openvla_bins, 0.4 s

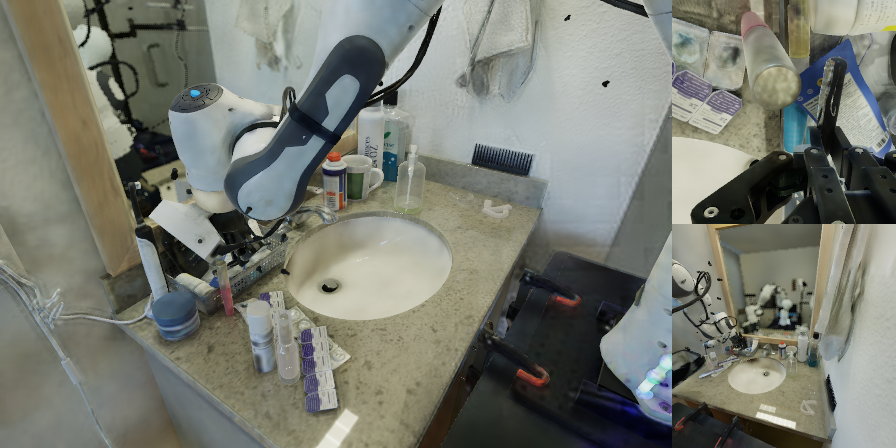R -186 65 748, -2 67 74, -79 -46 40, 13. Camera 507, -1 -86 -52

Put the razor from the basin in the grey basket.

127 132 132 128 128 127 0
